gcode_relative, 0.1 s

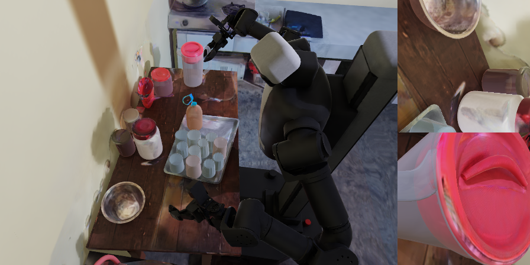R 383 -591 148, 61 40 -69, 41 -90 -17, 44. L 376 275 178, 66 -48 -57, -59 -81 0, 92. Camera 243 688 1150, 8 -59 -80, -99 -13 0

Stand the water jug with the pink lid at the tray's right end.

T1 G91 G1 X0.5 Y0.4 Z-0.5 A0.0 B0.0 C0.0 S44.6
T2 G91 G1 X0.1 Y0.9 Z-0.2 A0.0 B0.0 C0.0 S92.4
